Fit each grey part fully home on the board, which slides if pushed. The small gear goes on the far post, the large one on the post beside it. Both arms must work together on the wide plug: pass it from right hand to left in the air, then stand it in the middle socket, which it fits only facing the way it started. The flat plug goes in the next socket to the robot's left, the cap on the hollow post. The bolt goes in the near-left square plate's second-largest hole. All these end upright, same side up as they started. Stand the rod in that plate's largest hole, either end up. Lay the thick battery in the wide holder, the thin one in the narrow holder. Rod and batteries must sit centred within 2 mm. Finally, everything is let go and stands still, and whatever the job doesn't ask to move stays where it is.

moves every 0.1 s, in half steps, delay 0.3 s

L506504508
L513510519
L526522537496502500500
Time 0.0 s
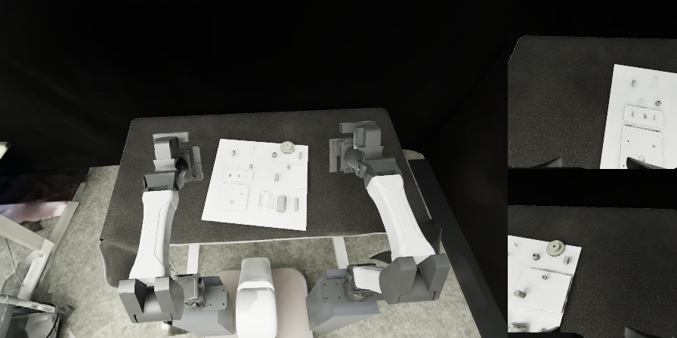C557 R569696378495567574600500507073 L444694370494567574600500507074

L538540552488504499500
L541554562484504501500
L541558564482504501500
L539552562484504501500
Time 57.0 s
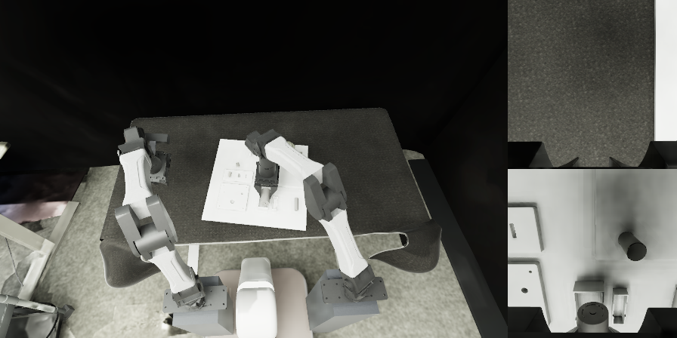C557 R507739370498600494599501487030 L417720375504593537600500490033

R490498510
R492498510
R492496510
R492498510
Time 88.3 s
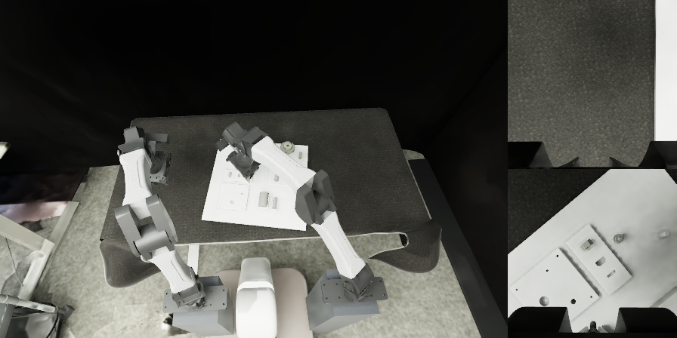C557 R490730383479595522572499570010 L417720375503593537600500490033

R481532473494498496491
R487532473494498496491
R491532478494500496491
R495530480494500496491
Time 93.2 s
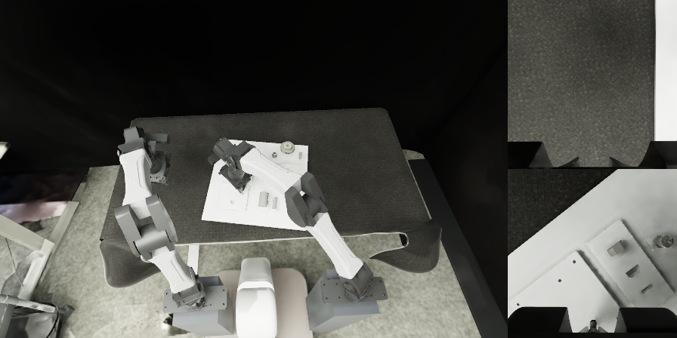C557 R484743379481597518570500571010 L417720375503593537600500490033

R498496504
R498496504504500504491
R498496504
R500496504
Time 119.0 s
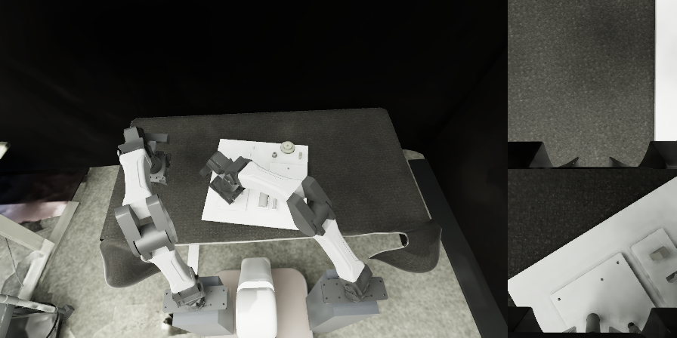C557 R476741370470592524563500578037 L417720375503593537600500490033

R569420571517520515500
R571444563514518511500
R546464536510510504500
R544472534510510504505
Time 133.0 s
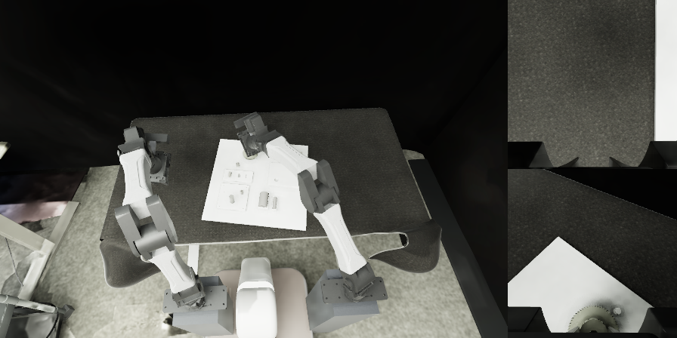C557 R492742426464572560586500552030 L417720374503593537600500490033

R502506502494500498490
R502506502494500498490
R502506500494500498490
R502508500
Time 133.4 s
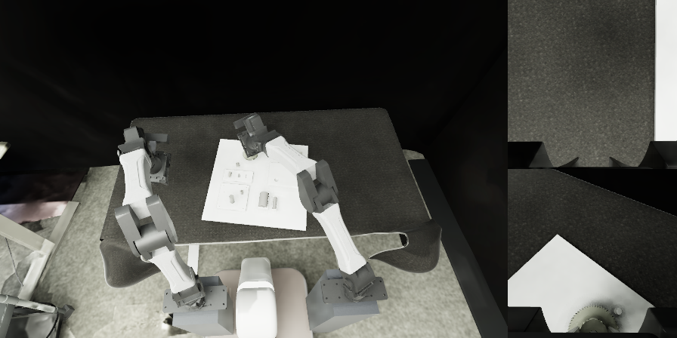C557 R492743426465573559586500552030 L417720374503593537600500490033

R502508500494500498490
R504506500
R502504500
R502504500
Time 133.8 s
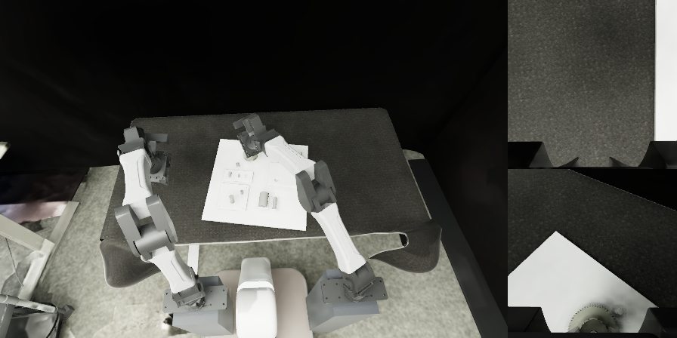C557 R492744426466575557585500552030 L417720374503593537600500490033

R504504500
R504504500
R502504500
hold
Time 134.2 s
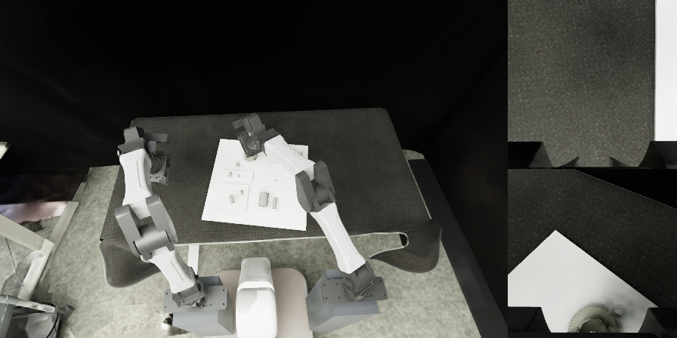C557 R492744426466575556585500552030 L417720374503593537600500490033

hold
hold
hold
hold
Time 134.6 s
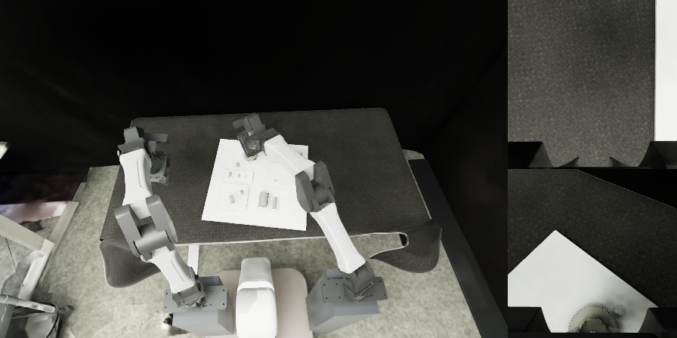C557 R492744426466576556585500552030 L417720374503593537600500490033

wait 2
R500500498500498500524
R500498498500500500524
R500498498500500500523
R500492502
R500476506506500502500
R500462506508500504500
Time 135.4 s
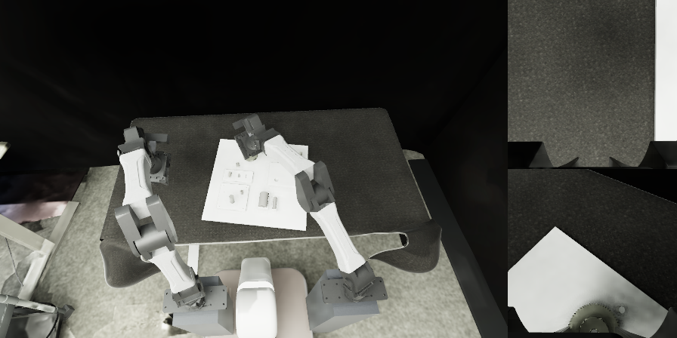C557 R492746425466577555585501552053 L417720374503593537600500490033

R502440506510502504500
R504416504512502507500
R530412495514506507500
R559406485516510509500
R567404483518512509500
R577408490520514509500
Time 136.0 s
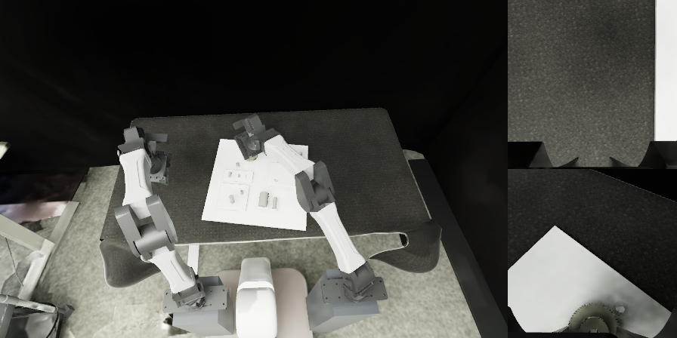C557 R492746425466577554585501552054 L417720374503593537600500490033

R578418492522516509500
R577430486520516507500
R559434489516514507500
R548438494516512505484
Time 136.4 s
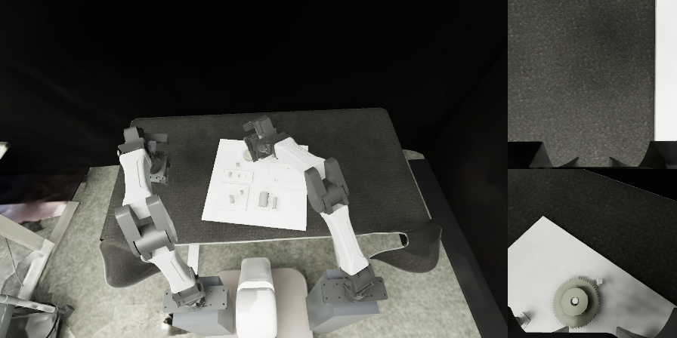C557 R503743421468575558588501548054 L417720374503593537600500490033

R540440502518510507484
R538440502518510507495
R538440504516510505505
R532436505516508505500
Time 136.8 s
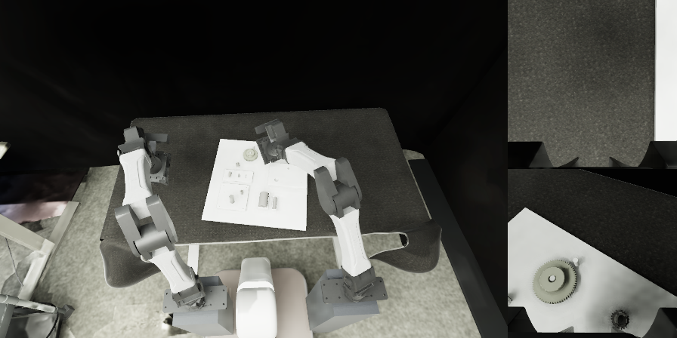C557 R512744418470574560590501544037 L417720374503593537600500490033

R524432507518508505500
R516434511518506505500
R517440515516506505500
R519446519516506505500
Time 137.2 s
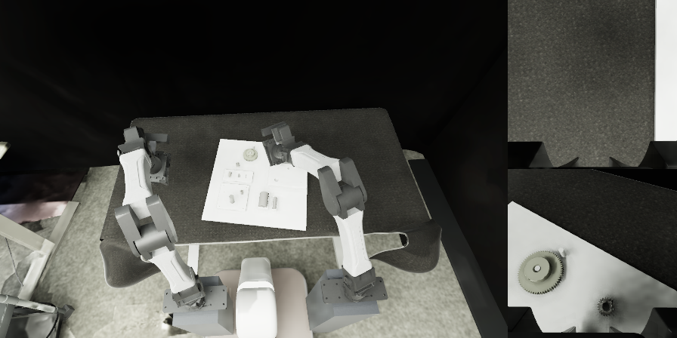C557 R517745417471574561591501541038 L417720374503593537600500490033

R521450519516504503500
R517452515514504503500
R512452511514504503500
R506452508514502503500
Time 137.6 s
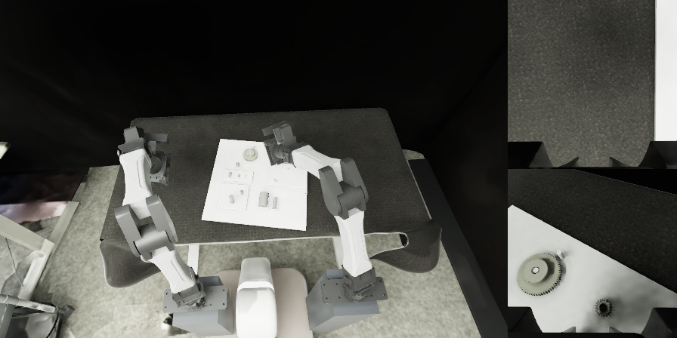C557 R518745418471572563591502541038 L417720374503593537600500490033

R506452506512502501500
R506452506512502501500
R506450506512502501500
R506452506512502503500
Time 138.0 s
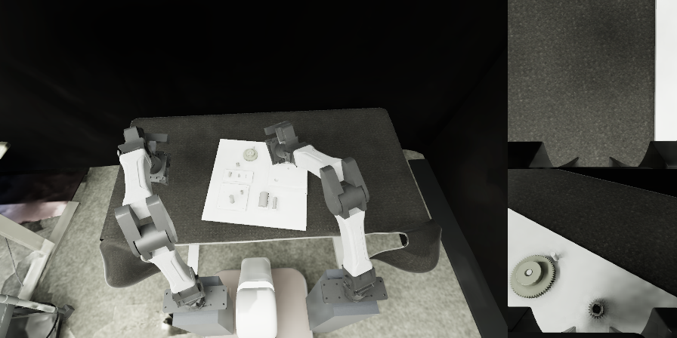C557 R519745418471572564592502540038 L417720374503593537600500490033

R504456508512502503500
R504468506508502500500
R504488502
R504504500
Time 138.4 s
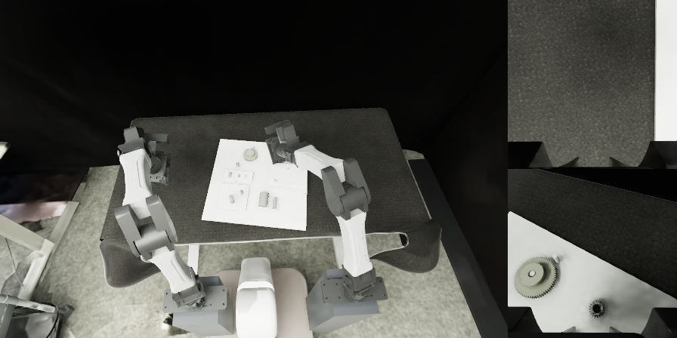C557 R519740419470569566592502540038 L417720374503593537600500490033

R502508498
R502508498
R500508498
R500508498
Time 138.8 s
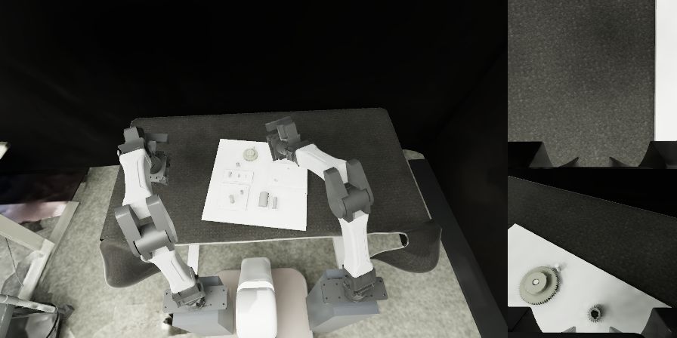C557 R519738420471567568592500539038 L417720374503593537600500490033

R500506500
R500506500
R500506500
R498506500
R498504500
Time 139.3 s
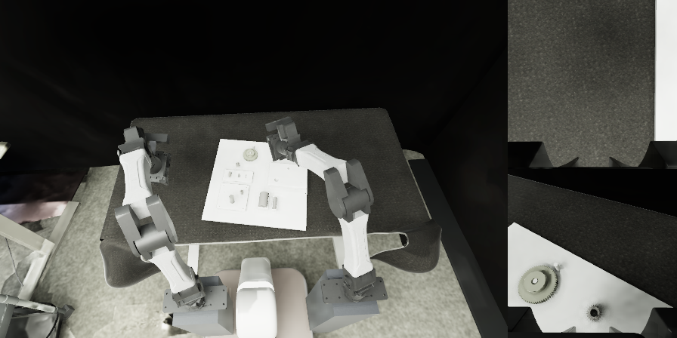C557 R519738419471568568592500539038 L417720374503593537600500490033

R498510504
R498514508
R495522516
R493528522
R493526522
R491520526
R489508530
R486506533
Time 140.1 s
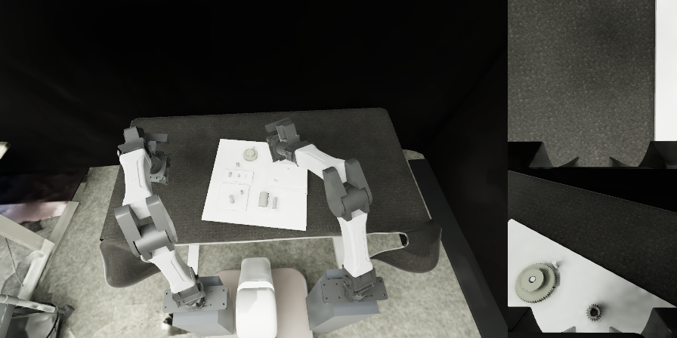C557 R519742419472569566592500539038 L417720374503593537600500490033

R491506528
R491510526
R491512526
R491510526
